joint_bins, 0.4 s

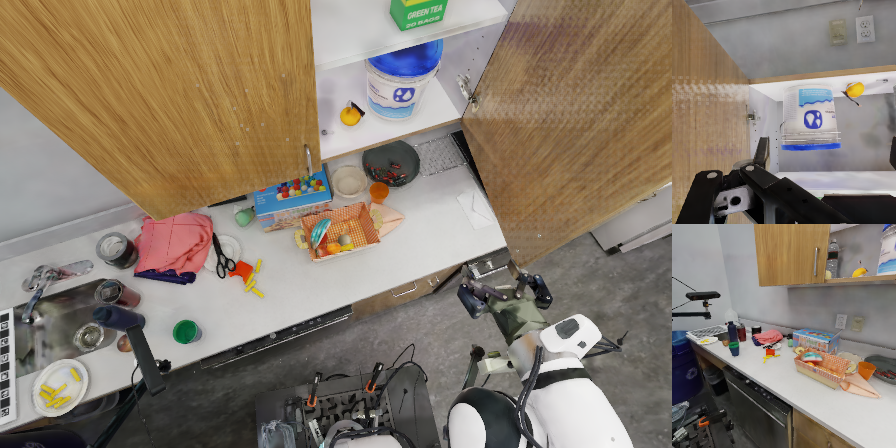R joints 2 -56 -35 -125 2 134 -33, 349 -318 686, 90 -3 -43, 5 100 3, 89. Camera 202 4 1356, 39 -7 -92, -17 -99 0

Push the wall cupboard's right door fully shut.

138 131 109 145 126 119 115 254
